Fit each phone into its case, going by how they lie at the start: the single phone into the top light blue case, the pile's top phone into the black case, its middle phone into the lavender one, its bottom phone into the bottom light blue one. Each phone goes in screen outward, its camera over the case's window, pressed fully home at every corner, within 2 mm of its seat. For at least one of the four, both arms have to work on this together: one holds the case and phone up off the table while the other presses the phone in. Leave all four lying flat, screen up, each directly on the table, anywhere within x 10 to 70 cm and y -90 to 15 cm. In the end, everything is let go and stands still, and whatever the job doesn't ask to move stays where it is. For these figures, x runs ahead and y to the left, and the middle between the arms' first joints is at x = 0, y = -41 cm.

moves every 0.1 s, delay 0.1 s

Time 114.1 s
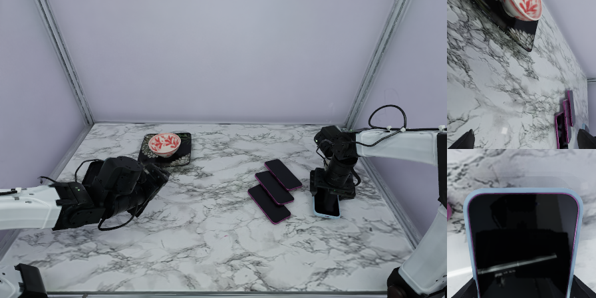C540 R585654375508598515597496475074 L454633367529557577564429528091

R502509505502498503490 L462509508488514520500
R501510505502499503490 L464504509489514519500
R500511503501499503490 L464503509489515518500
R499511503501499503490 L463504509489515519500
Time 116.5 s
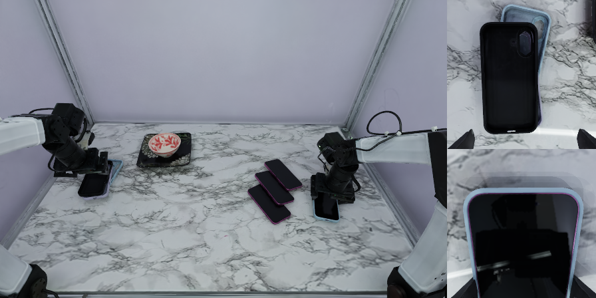C540 R587660377505598517597499476074 L401638383499593537599497511091

L491510504498499503500
L494509504498499503500
L494508503499499503500
L494507503
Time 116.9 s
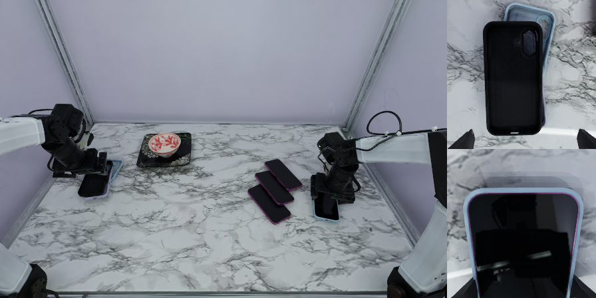C540 R587660377505598517597499476074 L400639383499593536599497512091

L494507503
L494507502
L495507501498500502500
L495507501
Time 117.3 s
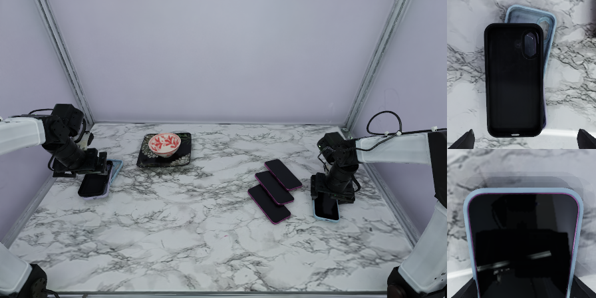C540 R587661377505598517597499476074 L399639384498593537599498512091

L496505500
L498502501
hold
hold
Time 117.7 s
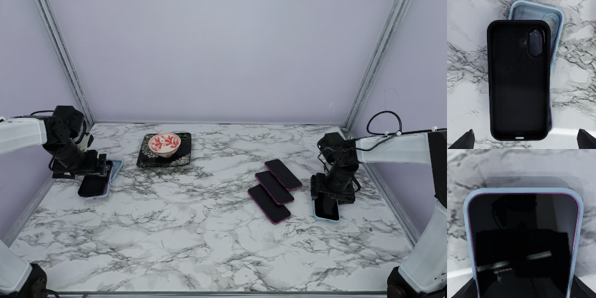C540 R587661376505599516597499476074 L398640384497594535599499512091

hold
R500500500500500500516 L500501504
R500500500500500500516 L499504509501500500500
R500496501502500500513 L497508515502501500500
